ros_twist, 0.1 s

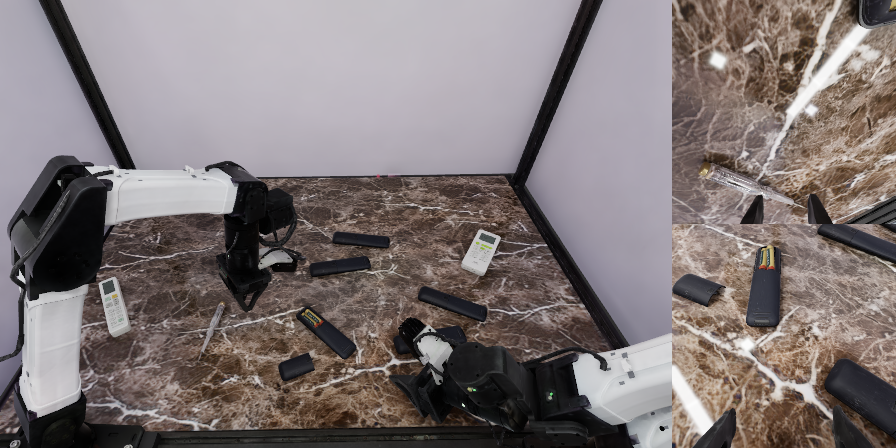R 129 -125 56, 54 62 -57, 75 -66 0, 57. L 246 176 66, -20 10 -97, -77 -63 10, 27. Camera -174 -20 663, 73 3 -68, 4 -100 -1

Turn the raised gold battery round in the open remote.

right_twist: {linear: {x: 0.000, y: 0.000, z: 0.000}, angular: {x: 0.00, y: 0.00, z: 0.00}}
right_gripper: {position: 0.058}
left_twist: {linear: {x: 0.024, y: -0.144, z: 0.007}, angular: {x: -0.14, y: 0.11, z: -1.63}}
left_gripper: {position: 0.028}
